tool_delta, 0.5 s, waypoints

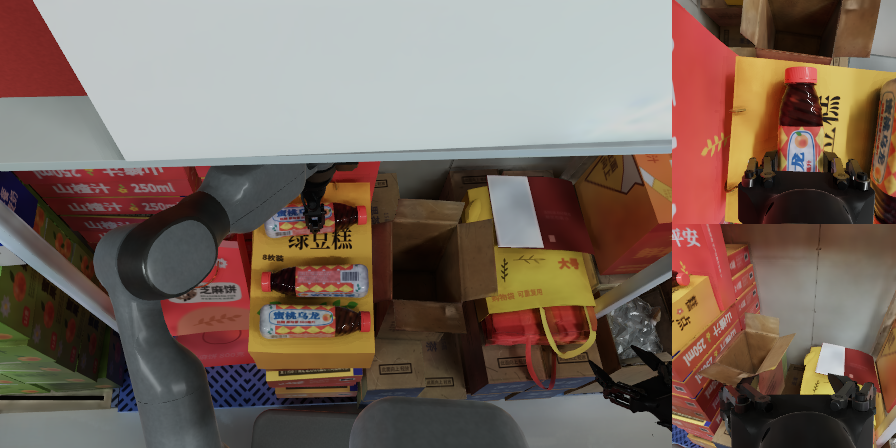R 524 1035 238, -28 57 78, 95 3 32, 89. L -24 1054 517, 0 100 -1, 11 -1 -99, 55. Camera 1077, 2 90 43, 100 -2 0

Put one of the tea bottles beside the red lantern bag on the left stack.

L501495477502500500460
